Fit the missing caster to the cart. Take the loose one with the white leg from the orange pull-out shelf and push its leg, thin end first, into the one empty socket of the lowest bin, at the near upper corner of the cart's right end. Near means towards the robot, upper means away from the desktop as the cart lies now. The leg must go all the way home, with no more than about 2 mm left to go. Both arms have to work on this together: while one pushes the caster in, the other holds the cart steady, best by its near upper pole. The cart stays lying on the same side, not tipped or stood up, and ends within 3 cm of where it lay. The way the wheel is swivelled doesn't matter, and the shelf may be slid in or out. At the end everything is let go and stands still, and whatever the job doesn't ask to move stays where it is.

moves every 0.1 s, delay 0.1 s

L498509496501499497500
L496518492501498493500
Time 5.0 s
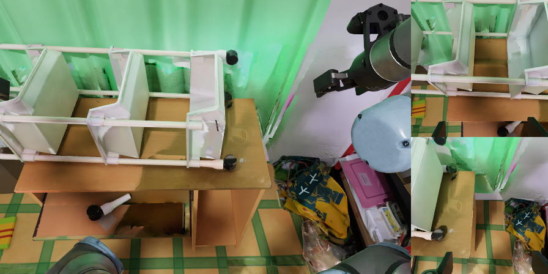C553 R574613364497589546600499509088 L394609350495586550600502506088

L492535485503497487500
L489550479504495481500
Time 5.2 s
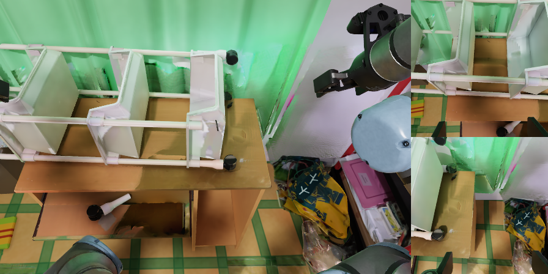C553 R574613364497589546600499509088 L394611349498586550600499507088

L486566472505494475500
L483577468506493470500
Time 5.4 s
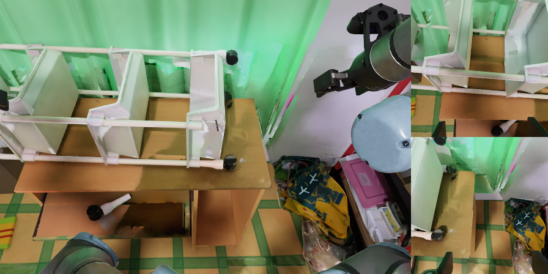C553 R574613364497589546600499509088 L392618346504586551599490509088

L481585464507492467500
L480589463508491465500
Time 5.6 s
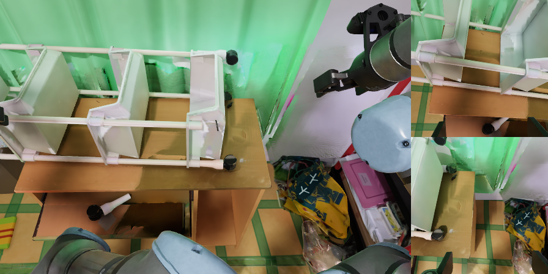C553 R574613364497589546600499509088 L390628341514584553597477511088

L480590462509490464477
L480591461509490464477
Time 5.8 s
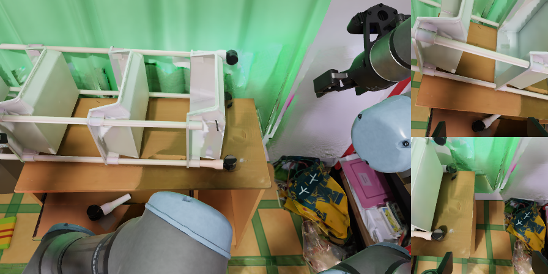C553 R574613364497589546600499509088 L387639337524580556592463514088

L480591461509490463477
L480591461509490463490
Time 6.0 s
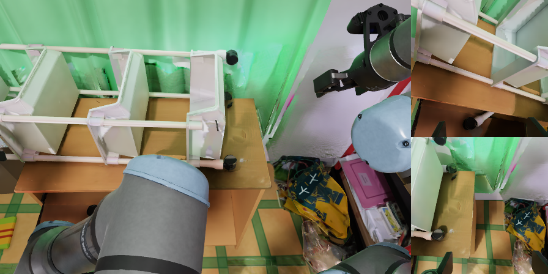C553 R574613364497589546600499509088 L384651332533573559584449517073

L480591461509490463491
L481592460508490464500
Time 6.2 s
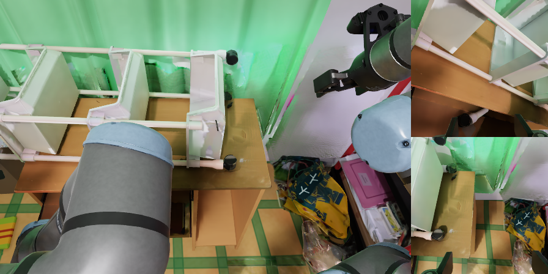C553 R574613364497589546600499509088 L381662327541566563574436518065

L482593462508490464500
L483595464508491464500
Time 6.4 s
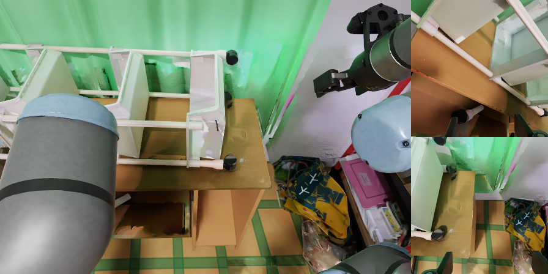C553 R574613364497589546600499509088 L378673322548557567563425519065

L487597470508492466500
L490599475507492469500
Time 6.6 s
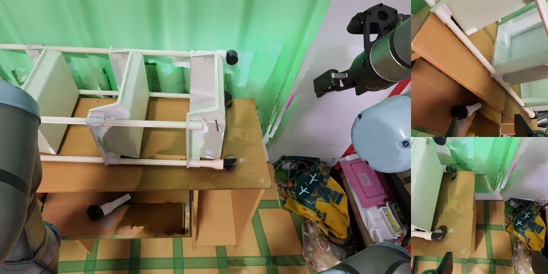C553 R574613364497589546600499509088 L376684318553547571550415519065

L494602482506493473500
L497604488505494475500
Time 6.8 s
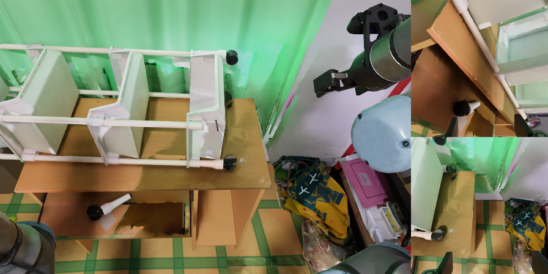C553 R574613364497589546600499509088 L374696315556538574538409517065

L499604493505494477500
L501605496505495478500
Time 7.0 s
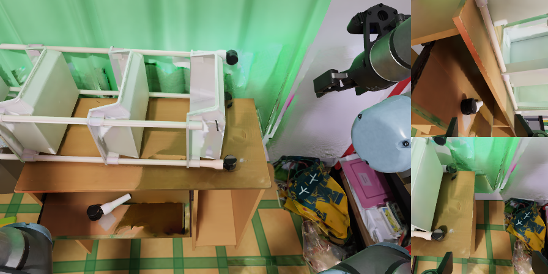C553 R574613364497589546600499509088 L374712313558529576526405516065

L503596501504495482500
L506588506503496485500
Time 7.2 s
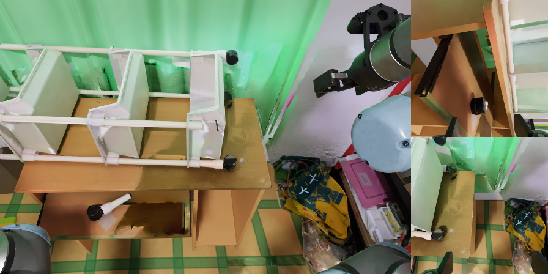C553 R574613364497589546600499509088 L374721313559524578519403515065

L509569510502497490500
L511553514501498494500
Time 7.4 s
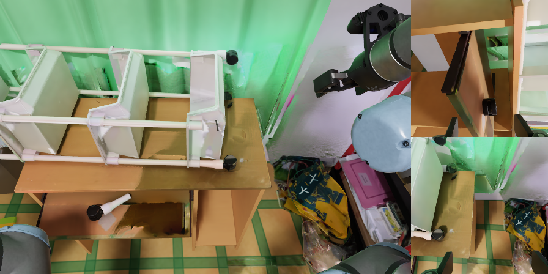C553 R574613364497589546600499509088 L374731314559519579513402514065

L509535511501499497500
L506521508
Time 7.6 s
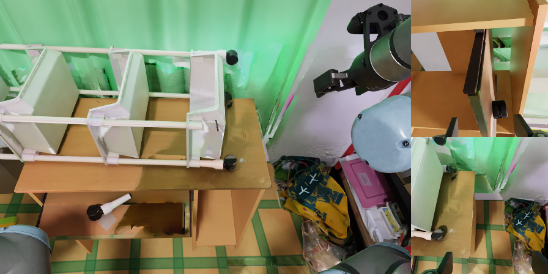C553 R574613364497589546600499509088 L376737315558518579511402514065

L503511505
L501505503
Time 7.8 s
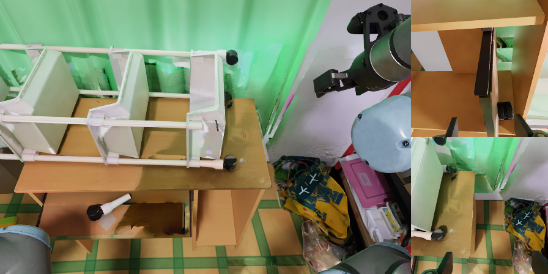C553 R574613364497589546600499509088 L376739316558517579511401514065

L501503501
L500501501
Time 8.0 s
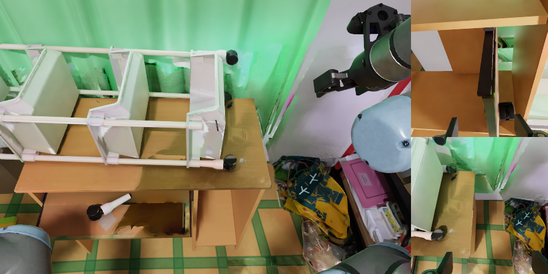C553 R574613364497589546600499509088 L377740317558517579511401513065

hold
hold
